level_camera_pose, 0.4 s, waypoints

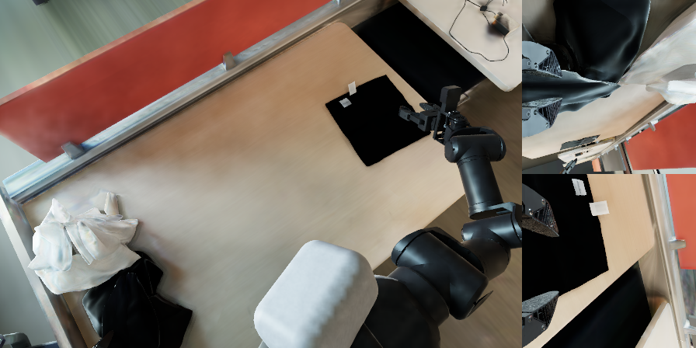R 553 1011 648, -14 61 78, 98 0 17, 71. L -436 1015 -113, 40 40 82, 50 -85 17, 25. Camera 1130, 0 94 35, 100 0 0
R638753412486561578598500517071 L391754222540540582550415517025

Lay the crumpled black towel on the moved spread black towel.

R638753412486561578599500517072 L391754222540540582550415517000
